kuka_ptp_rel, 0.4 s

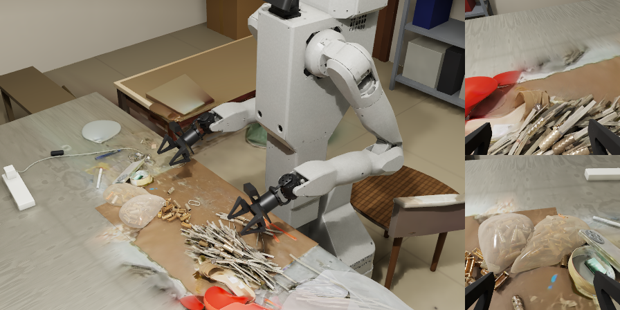R joints 31 -3 -2 125 -5 -27 1, 443 -232 135, 92 3 -38, 2 -100 -3, 89. L joints -31 9 4 -127 4 28 5, 445 248 154, 92 -9 -38, -12 -99 -6, 85. Camera 1184 1325 1312, -46 -69 -56, -83 56 0

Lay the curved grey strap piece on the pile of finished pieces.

L: PTP_REL {A1 -0.51, A2 11.16, A3 -0.53, A4 -0.80, A5 -2.71, A6 3.07, A7 7.71}
L: GRIP(73.8)
